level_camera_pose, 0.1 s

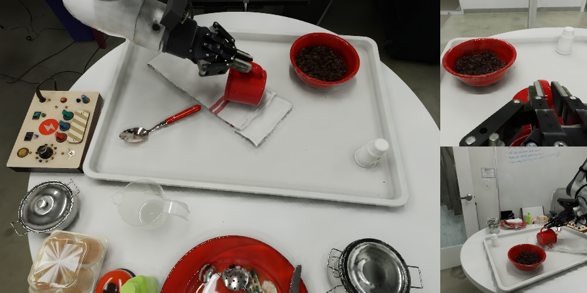R 50 434 411, 93 34 -16, -17 1 -99, 12. Camera 557, 0 89 45, 100 0 0
R513609353593534484483501401012

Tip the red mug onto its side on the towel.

R512609348594532485484500401000
